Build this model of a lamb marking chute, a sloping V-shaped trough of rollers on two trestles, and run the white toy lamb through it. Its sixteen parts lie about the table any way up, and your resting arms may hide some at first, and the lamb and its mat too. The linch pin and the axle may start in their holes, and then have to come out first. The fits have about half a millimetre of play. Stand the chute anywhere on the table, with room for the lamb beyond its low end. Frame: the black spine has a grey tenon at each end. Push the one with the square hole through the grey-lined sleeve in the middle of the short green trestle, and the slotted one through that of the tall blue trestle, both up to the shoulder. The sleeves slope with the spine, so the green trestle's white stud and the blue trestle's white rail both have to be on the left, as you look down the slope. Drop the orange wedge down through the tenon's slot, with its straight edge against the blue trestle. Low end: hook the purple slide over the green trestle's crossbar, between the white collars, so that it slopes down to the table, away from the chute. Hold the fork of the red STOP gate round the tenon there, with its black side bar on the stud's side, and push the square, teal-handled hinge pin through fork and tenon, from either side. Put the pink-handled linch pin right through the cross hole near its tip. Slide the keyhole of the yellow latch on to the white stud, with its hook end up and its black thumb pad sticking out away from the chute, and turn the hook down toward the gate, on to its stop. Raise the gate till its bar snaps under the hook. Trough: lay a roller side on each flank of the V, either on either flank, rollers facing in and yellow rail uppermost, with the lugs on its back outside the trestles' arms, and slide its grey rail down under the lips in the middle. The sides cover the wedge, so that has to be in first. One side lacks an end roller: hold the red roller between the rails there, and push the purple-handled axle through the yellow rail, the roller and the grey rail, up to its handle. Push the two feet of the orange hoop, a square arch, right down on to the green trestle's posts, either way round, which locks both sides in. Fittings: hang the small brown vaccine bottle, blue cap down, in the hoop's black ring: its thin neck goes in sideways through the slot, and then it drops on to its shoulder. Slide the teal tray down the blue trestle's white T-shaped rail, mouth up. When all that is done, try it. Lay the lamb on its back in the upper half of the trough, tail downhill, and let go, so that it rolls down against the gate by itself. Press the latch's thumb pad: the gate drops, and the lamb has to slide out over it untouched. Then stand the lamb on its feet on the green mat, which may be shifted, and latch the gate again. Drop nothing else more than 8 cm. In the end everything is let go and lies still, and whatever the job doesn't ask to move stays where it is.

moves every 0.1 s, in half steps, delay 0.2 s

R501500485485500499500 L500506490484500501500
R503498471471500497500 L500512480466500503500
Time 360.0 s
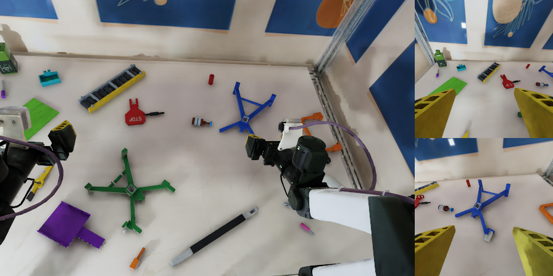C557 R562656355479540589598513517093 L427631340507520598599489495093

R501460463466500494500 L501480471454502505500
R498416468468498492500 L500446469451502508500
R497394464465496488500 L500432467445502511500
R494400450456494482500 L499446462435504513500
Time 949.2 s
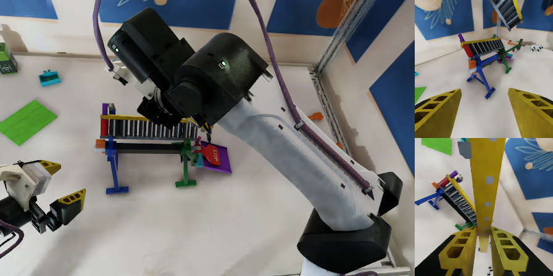C557 R493603335485577563546449573019 L449635308562530573576501435074

R485572497517476442490
R487574494516478444490
R494562501512486455490
R498564502510490457490
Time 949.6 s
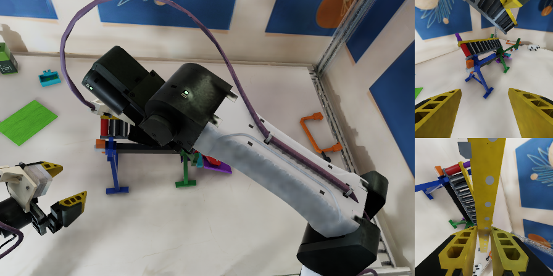C557 R489610332490574566524437574019 L450635308563530572575500434074

R501562504511492461490
R502564502509492462490
R505556503508494466490
R509548504506498470490
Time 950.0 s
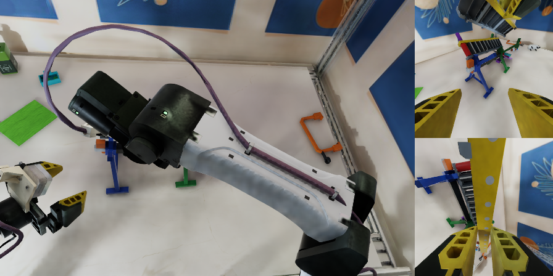C557 R486615330493573568513433573019 L449635308563530572575500434074

R511546506505500473490
R515550503505500473490
R515550503503500473490
R516550501503500473490
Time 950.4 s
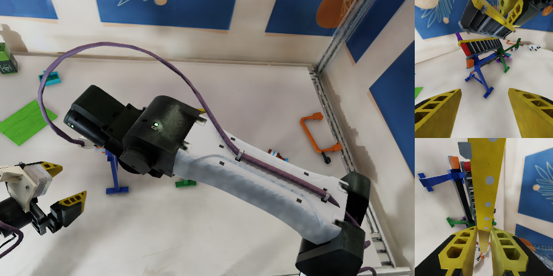C557 R485618329494573568509432573019 L449635308563530572575500434074

R515544501505500475490
R515540503506502477490
R517534505506502477490
R520526508504502479490
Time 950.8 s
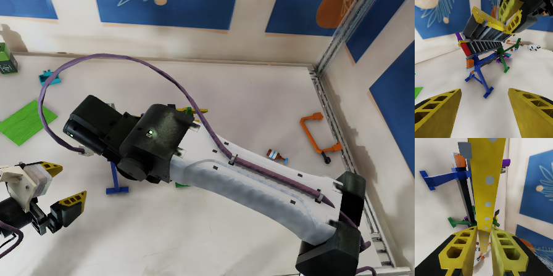C557 R485621327495573568507433574019 L449635308563530572575500434074

R520526510504504479490
R522526510504504477490
R522526510504504477490
R520528508504502479490
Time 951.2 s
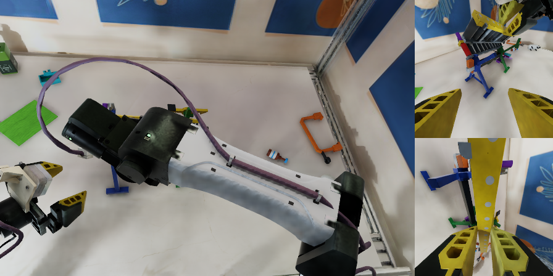C557 R485621328495573568507432573019 L449635308563530572575500434074

R519524504501502482490
R516516501499500486490
R510506500498500492490
R508502498
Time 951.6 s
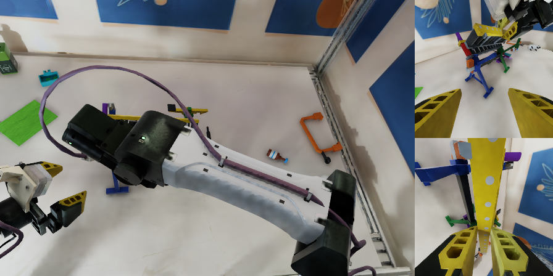C557 R486624329501572570503430572019 L449635308563530572575500434074

R506500499
hold
hold
hold
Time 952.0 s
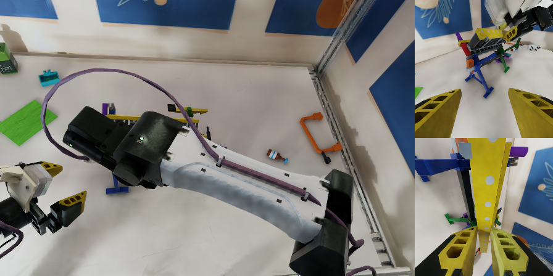C557 R487625328502572569501431572019 L449635308563530572575500434074

hold
R497504496
R495508497501500504490
R495512495
R495512493
R489504494504502509490
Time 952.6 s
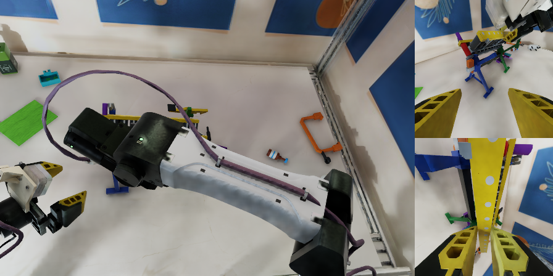C557 R488627328504573569499431573019 L449635308563530572575500434074

R484500493504502511490
R484500491505502513490
R486502490503502514490
R488504490502502512490
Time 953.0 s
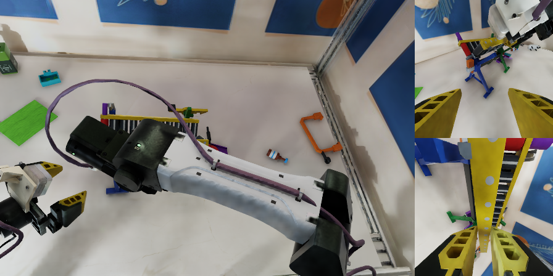C557 R488629327505572569498431572019 L449635308563530572575500434074

R490504490502502512490
R492504491500502510490
R492504491500502510490
R493504493500502508490
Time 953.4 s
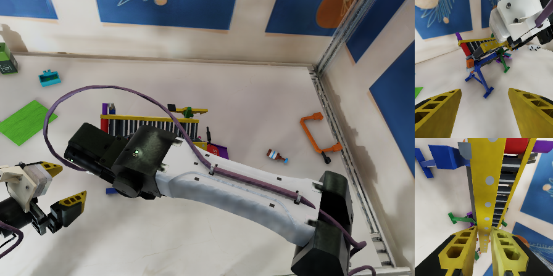C557 R488630326504572570499430572019 L449635308563530572575500434074

R495504493500502508490
R494506491500500508490
R494506491500500508490
R494506491498500509490
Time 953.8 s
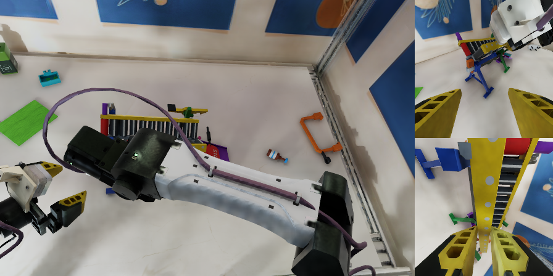C557 R487631325504571570499430571019 L449635308563530572575500434074

R494508489497500507490
R494506491497500507490
R494506491497500507490
R494506491497500505490
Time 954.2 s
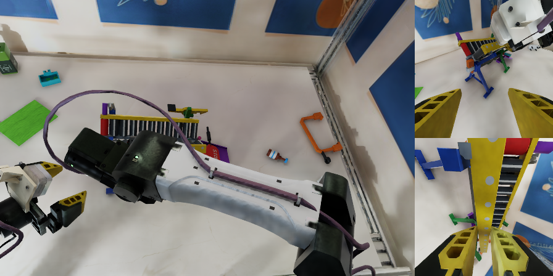C557 R487631325504571570500430571019 L449635308563530572575500434074

R494506491497500505490
R494506491497500505490
R494506491
R495504493
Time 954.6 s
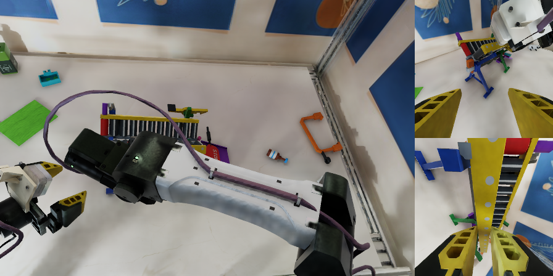C557 R487631325504571570501430571019 L449635308563531572575500434074

R495504493
R495502495
R495502495
R495502495
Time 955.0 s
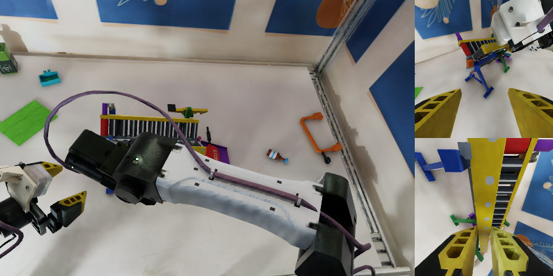C557 R487631325503571570503430571019 L449635308563531572575500434074

R495502495
R497502494
R497502494
R497502494
R497500496
R497502496
R497500496
R497500496
R499500496
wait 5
R500500498497498496490
R498498498
R495496497
R493496497500498500490
R496494503
R501496506
R503498506
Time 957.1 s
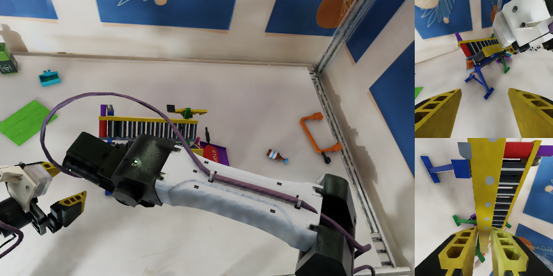C557 R486632323501573569501431573019 L449635308563531572575500434074

R503498506
R503498506
R505498505
R505498505
R505498505
R505498505
R503498504
R503498504
R503498504
R503498504
R503498504
R501498504
R501498504
R501498504
R501498506
R499502504
R499506504
R500506508
R502508510
R502510512
R500512512
R501512514
R501514516
R501514514
R501514514
R501514514
R501512514
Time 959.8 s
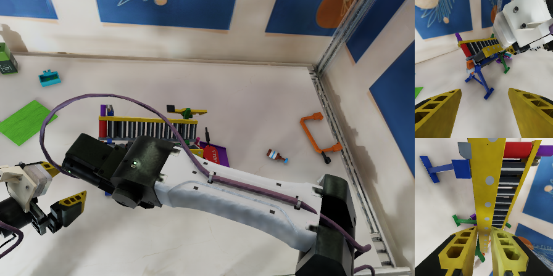C557 R486632323501572569501431572019 L449635308563531572575500434074

R501512514
R500510510
R499508506
R501504504
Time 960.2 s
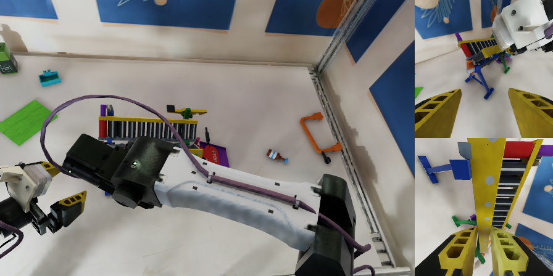C557 R486633324501572570501430572019 L449635308563531572575500434074

R500504502
R500504502
R500504502
R500504502
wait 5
R500502500498500498517
R500502500498500498517
R500502500498500498515
R500490498
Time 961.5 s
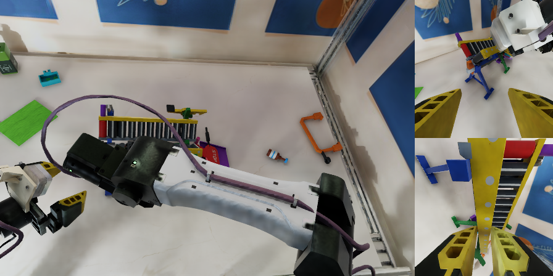C557 R486635325503573569500431573034 L449635308562530572575500434074

R499480494
R499480494
R499480496
R502480498
R502482498
R502482498
R502482498
R500484498
R502484498
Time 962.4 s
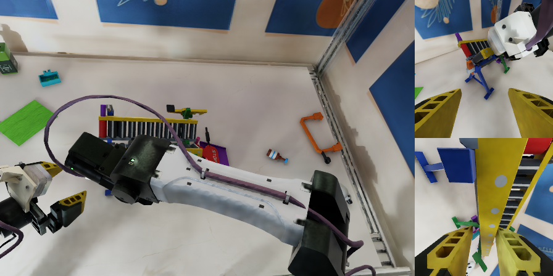C557 R486635325503573568500432573034 L449635308562530572575500434074

R502488498
R504492499
hold
hold
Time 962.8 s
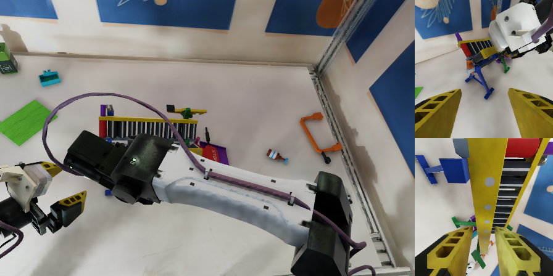C557 R486633325502573569501431573034 L449635308562530572575500434074

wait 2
R509490482499502496500 L474500515494488501506
R518480464497504493500 L446500529488478500506
R516478466497504494500 L448496528488478500500
R524470465494510501500 L453486540492476502500
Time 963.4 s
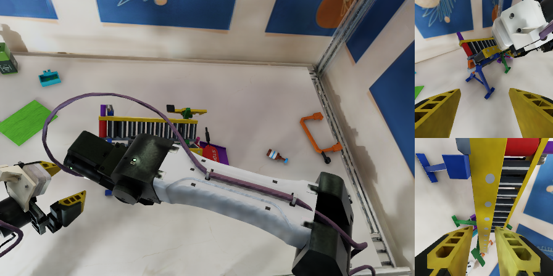C557 R486632323503573568499432573034 L446637309559533574579498439079

R536464467493514503500 L457482549496476503500
R538458462491514506500 L451482560496470503500
R554460473488518511500 L447484575496466503500
R571468486482522514500 L447480584498462502500
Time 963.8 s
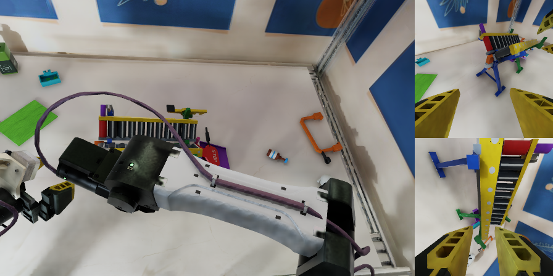C557 R489626318504574567501433574034 L438639316548539578586494450079

R581478497479526516500 L448480588498462502500
R587490508478528514500 L452484591498464502500
R590504513476528513500 L455486592498464502500
R586516514475526509500 L456484590498464502500
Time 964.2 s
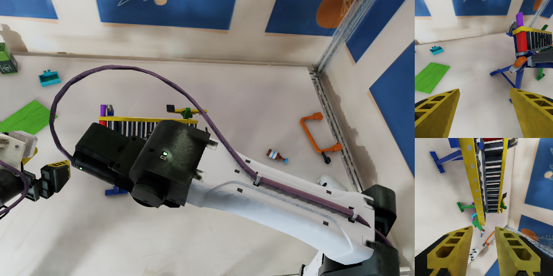C557 R499616317503577564514436576034 L430643327533547582594491467079

R576520514477524508500 L457488592496464501500
R565520512479520508500 L457490592494464501500
R555520510481518508500 L458494590494464501500
R540524505483512505500 L460500587492464502500
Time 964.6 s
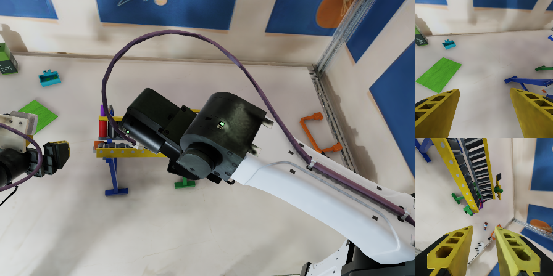C557 R512613321506581559527442577034 L424646339519554582598490484079

R529526501484508503500 L460504587490464502500
R518530497484504503500 L463506583490466502500
R538530507481510508500 L465510580488466502500
R560528517478514512500 L464516576484464503500
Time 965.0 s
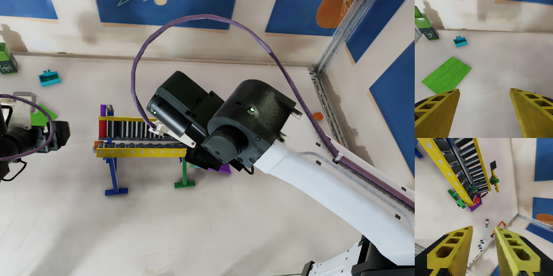C557 R518613323506583556534446577034 L418649353505559581599490501079

R570526523478516514500 L465522572482466503500
R568526526481516518500 L467524570480466504500
R560532525483512520500 L468528565480468504500
R557536532486512521500 L470530567480468504500
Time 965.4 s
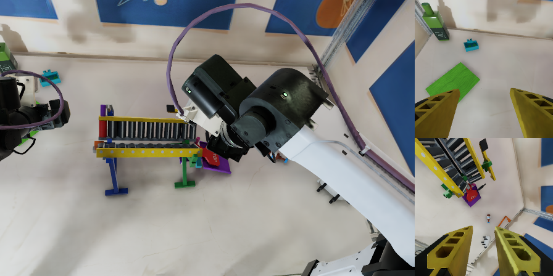C557 R531613327508586550546453575034 L412651366492564577598492517079

R552536537490512522500 L472530566482472503500
R547536542494510523500 L472530568484474503500
R547538544497510525500 L475528570484476503500
R523532536498504521500 L485522548486482503500
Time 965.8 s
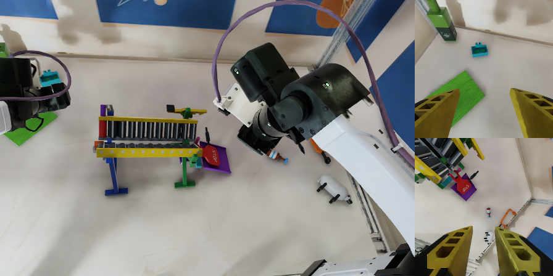C557 R545616331508589544557460571034 L407655379481567571595494531079

R524532538500504522500 L486522533488484502500
R528536541501506524500 L486526525489486504500
R546544546501510524500 L482528536491486504500
R530534541502506522500 L489526527491488504500
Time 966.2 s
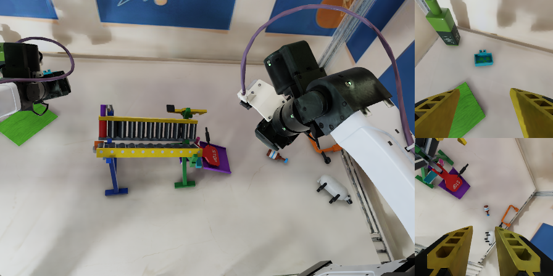C557 R554620335505590542565465567034 L403656388475569568592496538079

R522538541506504521500 L491524516491490504500
R529542543507504523500 L492520510491492504500
R544550547507508523500 L490520514491492504500
R533538545508506521500 L494520509490494502500
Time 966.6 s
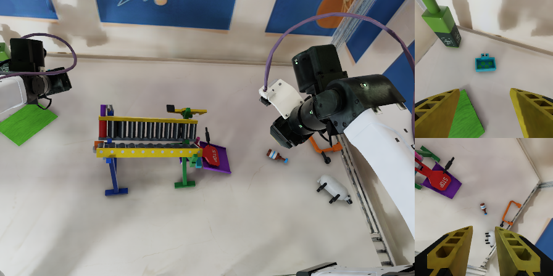C557 R564625339504591542573469561034 L401659392471569566591497542079

R527540546510504520500 L488528521490492502500
R531546547510504522500 L484534536493492503500
R544558549510508522500 L481540550494490503500
R533548543510504519500 L484540532493492503500
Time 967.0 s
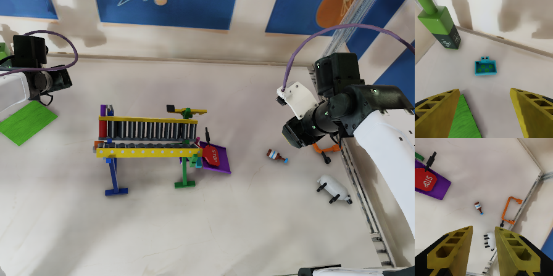C557 R575631343502590543580473553034 L400661399470569566590497544079

R529552545508502519500 L488530511493494503500
R533558547508504521500 L491518496492494502500
R548574546504508522500 L491508496494494503500
R536570538504506520500 L491508496494494503500
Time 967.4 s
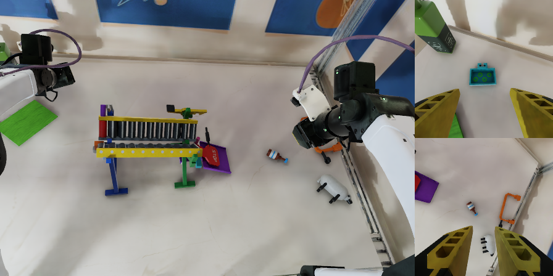C557 R582634346501589546584475547034 L399664402469569565589498545079

R534568538504504520500 L493508495494496503500
R538568538504506520500 L493508495494496501500
R552578539502510522500 L495510497494496501500
R537572532502506520500 L495510497494498501500
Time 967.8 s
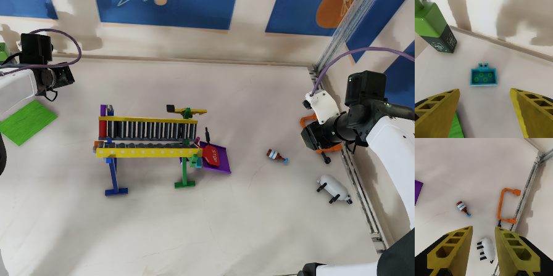C557 R591641348500589546589479540034 L399664402468569564589499546079

R535572532504504520500 L497510494
R535570532506504519500 L499508496
R541574533504506520500
R538574527502506520500
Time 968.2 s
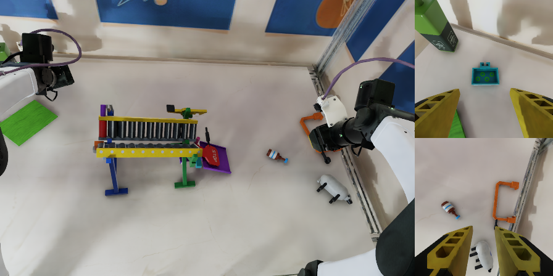C557 R599649351499589546593484533034 L398665402467571562588500547079

R517558523503502518500
R508550523505500515500
R505546524507500515500
R508552521505500515500
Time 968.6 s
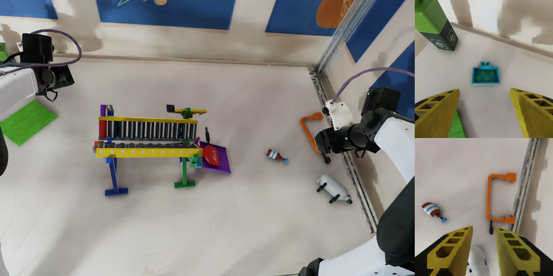C557 R605655352498589545595487529034 L398666401467571562588500547079

R507554517503500516500
R505552515501500514500
R501550514501500514500
R501548516503500514500
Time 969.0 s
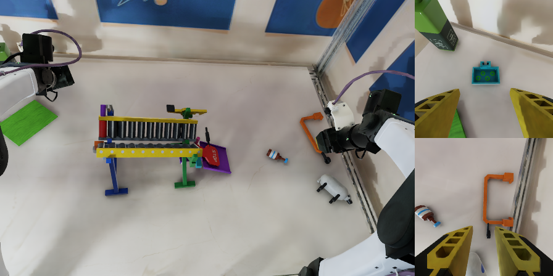C557 R608658354498589546596489527034 L398666401467571562588500547079

R505546515503500514500
R505542515503500514500
R500538512503500514500
R494532513505498513500
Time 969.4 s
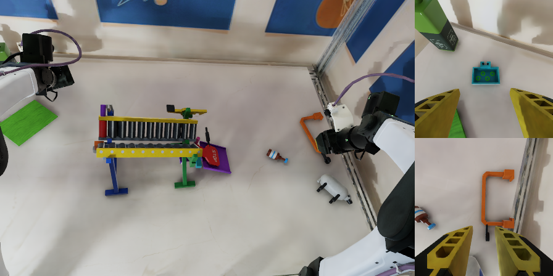C557 R609661354497589545596490526034 L398666401467571562588500547079

R495526515507498513500
R494528513505498513500
R494528511504498511500
R493526507502498510500
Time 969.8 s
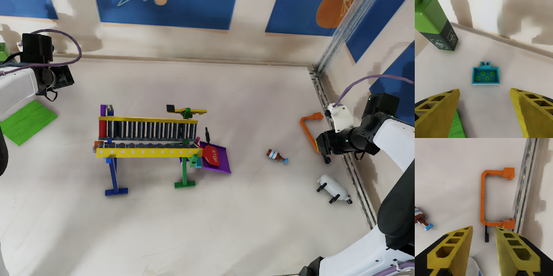C557 R609661355496589546596491526034 L398666401467571562588500547079

R493516503502498508500
R494510501
R496506499
R497506496
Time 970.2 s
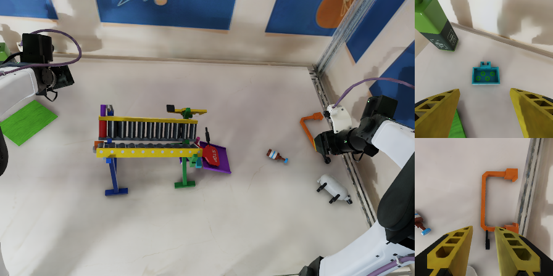C557 R609664357492588547596494527034 L398666401467571562588500547079

R499504496
R499504496
hold
hold
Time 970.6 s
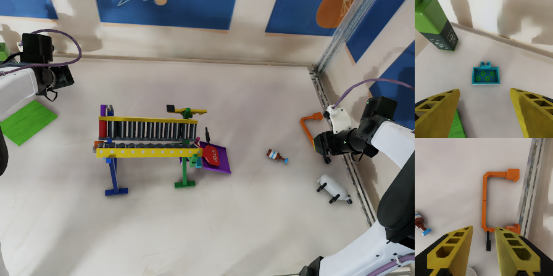C557 R608664356492588547596495527034 L398666401467571562588500547079

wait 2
L496510511
L492518520
L490526524
L493524516
L496520511
L498514509
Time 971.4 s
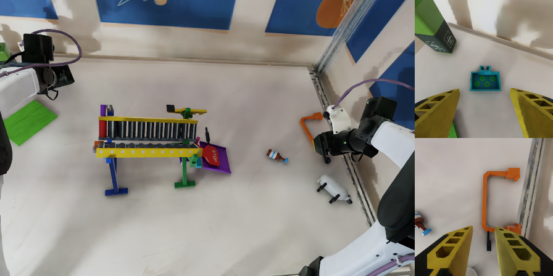C557 R608664356492588547596495527034 L396669405466571562588500548079

L499508506
L499510506
L498512509
L498512509
